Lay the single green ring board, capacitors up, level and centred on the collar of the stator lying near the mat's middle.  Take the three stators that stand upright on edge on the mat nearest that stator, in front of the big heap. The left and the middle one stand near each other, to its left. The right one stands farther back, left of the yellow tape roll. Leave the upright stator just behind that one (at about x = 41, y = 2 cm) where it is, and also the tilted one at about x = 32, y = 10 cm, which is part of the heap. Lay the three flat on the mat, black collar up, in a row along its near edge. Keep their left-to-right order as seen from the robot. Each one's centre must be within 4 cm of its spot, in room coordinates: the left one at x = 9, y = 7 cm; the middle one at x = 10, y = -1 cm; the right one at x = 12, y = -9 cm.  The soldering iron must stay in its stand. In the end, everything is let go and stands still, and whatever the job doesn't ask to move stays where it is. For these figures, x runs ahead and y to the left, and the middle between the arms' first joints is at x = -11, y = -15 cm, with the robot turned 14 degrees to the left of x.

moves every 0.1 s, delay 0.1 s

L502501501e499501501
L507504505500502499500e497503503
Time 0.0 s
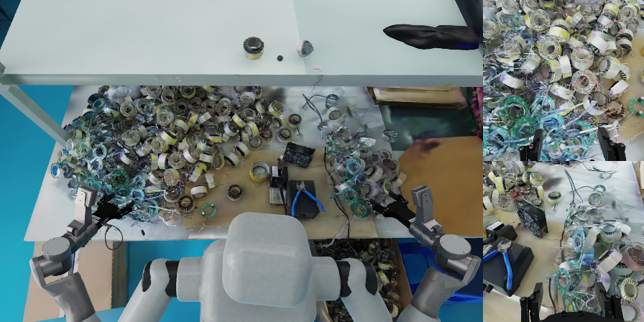C565 R626729328470558576593501536070e611721211 L405732326532558575593497462071e420713205

L514509510500504498500e494506508
L521513515500506497500e491509512
L529516519500507497500e489512515
L536518521500509497500e487513519
L544519522499512497500e485514523
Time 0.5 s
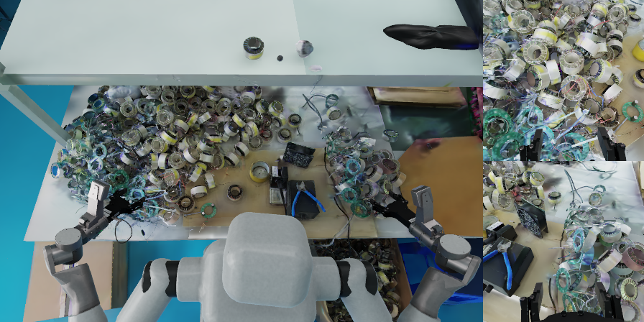C565 R626729328470558576593501536070e611721211 L415738332541557571589493455071e416716210

L550520523499513497500e484514527
L554520521499514498500e484513529
L558521517499515499500e484512530
L560520514499516500500e484509532
L560520509499516502500e483507533
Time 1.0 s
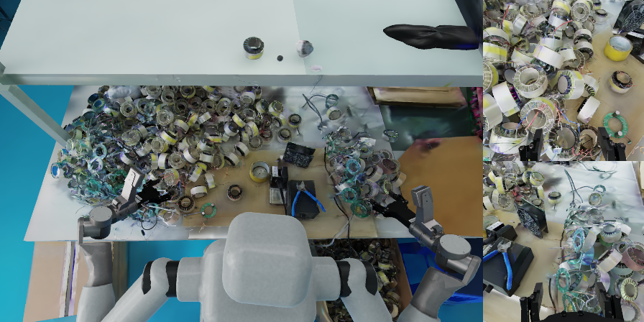C565 R626729328470558576593501536070e611721211 L442750344559558557574490434071e407722224

L557521505499516504500e484504534
L554521499498516505500e484502534
L549522495498516506500e485499533
L543522492499515507500e487497531
L536522489499514507500e488495528
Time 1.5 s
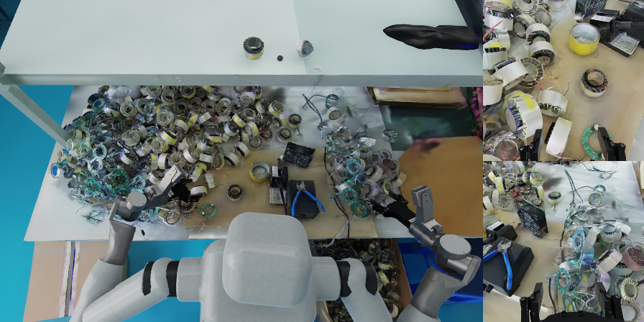C565 R626729328470558576593501536070e611721211 L465760344565564541557494418071e400723238

L530522487499513507500e489493525
L523521487499511508500e490492522
L517519487499510507500e492492519
L512516487499508506500e493492515
L507514490500506505500e495493511
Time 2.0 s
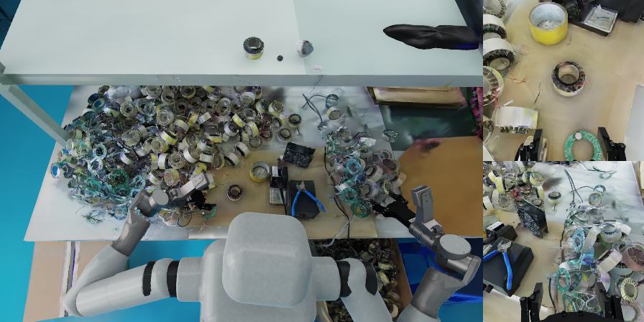C565 R626729328470558576593501536070e611721211 L478771338563574526540498408071e395720250

L504511492500505504500e496495508
L503506495500503503500e498497506
L501502499e499499503
hold
hold
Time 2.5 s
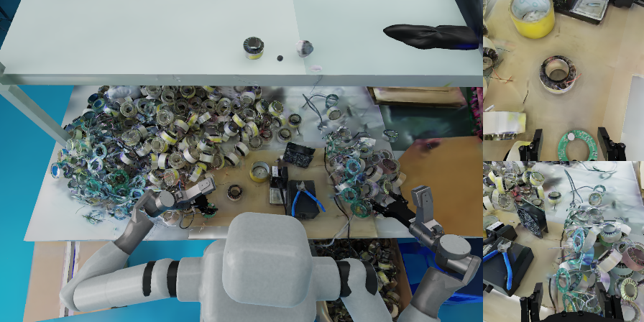C565 R626729328470558576593501536070e611721211 L479774336560576523536500407071e394719252

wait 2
L500505499500500500494
L500510498500501500494
L501513498500501500488
L501513498500500499488
L501512499500500499488
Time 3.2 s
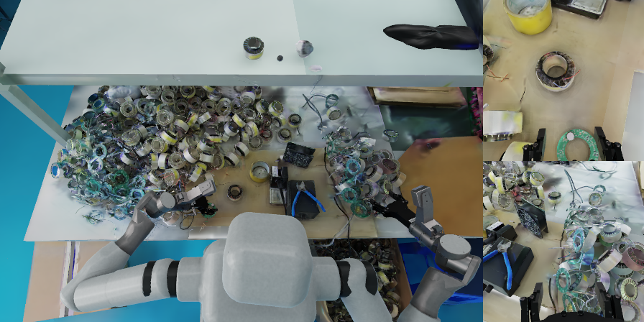C565 R626729328470558576593501536070e611721211 L479778336560577523535500406060e394719252

L500513499499500500488
L500512500499500500488
L501511501500499499488
L501511501500499499488
L501510499500500500488
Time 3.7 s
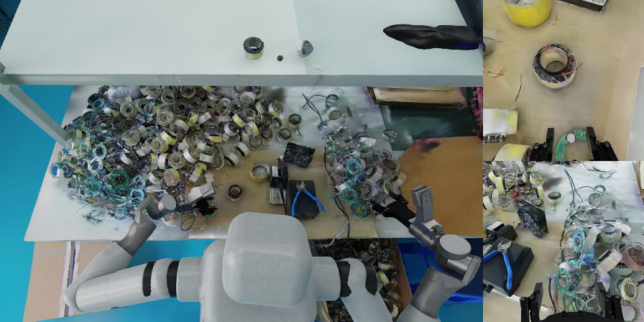C565 R626729328470558576593501536070e611721211 L479783336560576522535500406039e395721252

L501508500500500500488
L501505501500500499492
L500503501
hold
L501501500500500500494
